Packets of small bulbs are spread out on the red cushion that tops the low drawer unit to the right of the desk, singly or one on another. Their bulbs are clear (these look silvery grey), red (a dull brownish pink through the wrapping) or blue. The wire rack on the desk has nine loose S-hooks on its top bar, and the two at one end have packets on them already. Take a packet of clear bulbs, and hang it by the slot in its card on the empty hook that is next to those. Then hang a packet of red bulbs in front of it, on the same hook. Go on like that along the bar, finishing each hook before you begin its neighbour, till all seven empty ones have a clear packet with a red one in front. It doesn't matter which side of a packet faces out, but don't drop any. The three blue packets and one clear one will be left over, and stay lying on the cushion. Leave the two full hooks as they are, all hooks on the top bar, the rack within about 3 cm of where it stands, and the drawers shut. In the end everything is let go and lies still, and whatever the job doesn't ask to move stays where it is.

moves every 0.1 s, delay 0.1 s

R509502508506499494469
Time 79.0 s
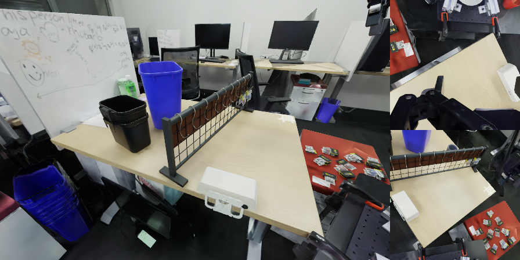C533 R614504367499594465423477441089e648438277

R518503516512499488469
R521504519515498485472
R521504517514498485483
R520504518512498486492
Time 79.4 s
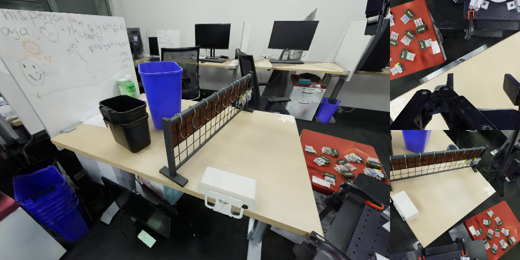C533 R621505373515597480422500437061e648439274

R516504514510499489500
R513502511509499492500
R508501506506499495500
R506501504504500496500
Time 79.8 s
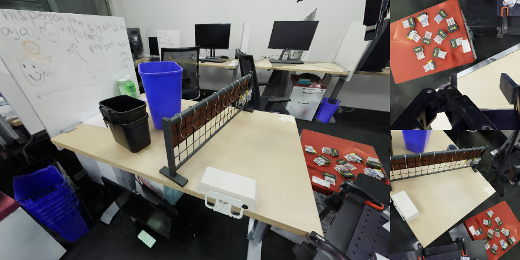C533 R627506379529595493424518437058e648439272

R506501506504500495500
R507501507505499495500
R505502506504499496500
R506501504504500496500
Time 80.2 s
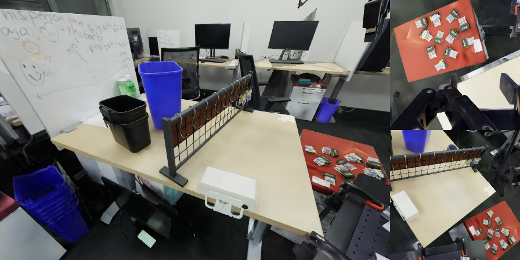C533 R629506381536593499427528438058e649439271

R506501505504500496500
R505501505504499496500
R503500502502499498500
hold
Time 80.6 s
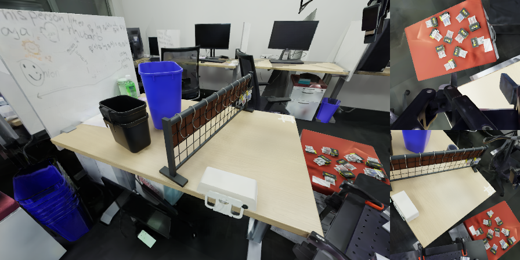C533 R631507383541591503428534439058e648439270

hold
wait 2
R499501500500501501500e500500500
R498505501500503502500e498499502
R495511503500506503500e496498507
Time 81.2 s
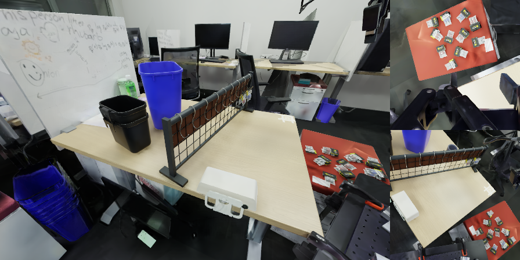C533 R631507383540591503428534440058e648439270

R491517506500509504500e494497513
R489523507499512505500e491496518
R487526508499516507500e490496521
R486528509498519507500e488497525
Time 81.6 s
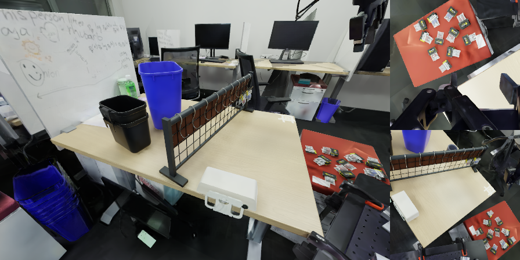C533 R628514384534594497417529452058e646439275

R485532511498522507500e486497528
R484535512498525507500e484498531
R483538513498527507500e484500532
R485539514497530506500e484501534
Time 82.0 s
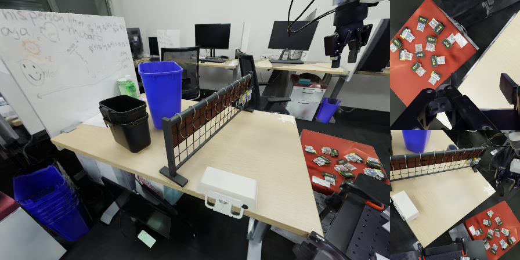C533 R622528388521597485403519482058e641438286

R486542516497533505500e482503537
R487544518496536504500e481506539
R490545518496538503500e481508539
R494546520496540501500e482511539
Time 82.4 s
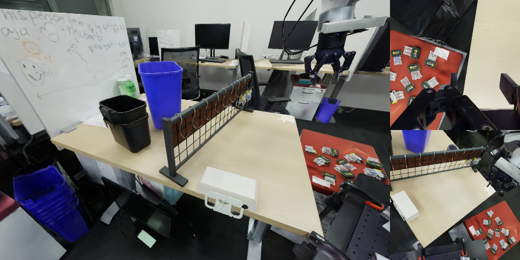C533 R618544393506597475404513525058e635439298

R498548522496541499500e481513539
R502549523496542498500e481516540
R507550524495543497500e481519540
R513550523495544495500e482522538
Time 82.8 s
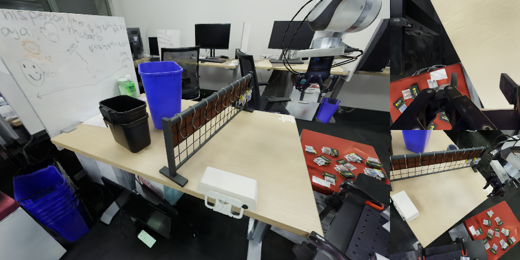C533 R618566402488595470443518580058e627445316

R519551523495545494500e483524538
R523550523496544492500e484526535
R529549522496544491500e485528534
R534548520496543491500e486530532
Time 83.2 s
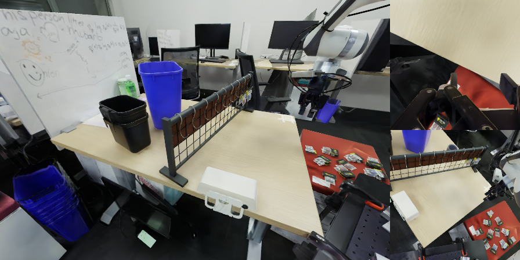C533 R627587410478594475507527596058e621455331

R538546518497542491500e487531530
R542544516498540490500e489531527
R544540514499539489500e490531524
R545536511499537490500e490531522
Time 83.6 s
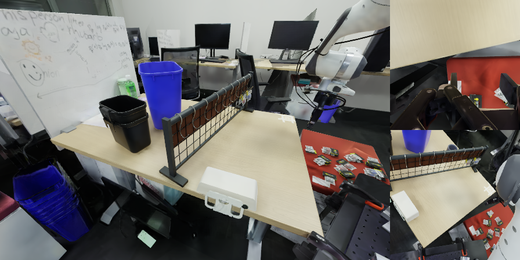C533 R642604416478596483560527576058e617466342

R546532508500535490500e491531520
R546529507500532490500e493530518
R543526505501529490500e494528515
R541522503502526492500e495527513
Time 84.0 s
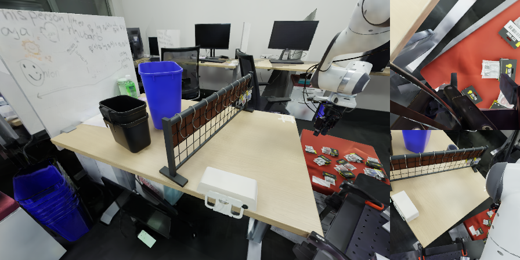C533 R661618418486599492593516533058e615478350

R538517502502524492500e495524511
R534513501502520493500e496521509
R527510502502516494500e497518507
R522508501502513495500e497515505
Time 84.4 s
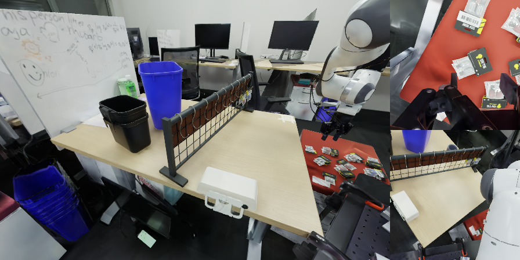C533 R678626418496600498600504496058e614488355

R516505501501509496500e498511504
R509503502501505498500e498507502
R504501502e499504501
R502500502
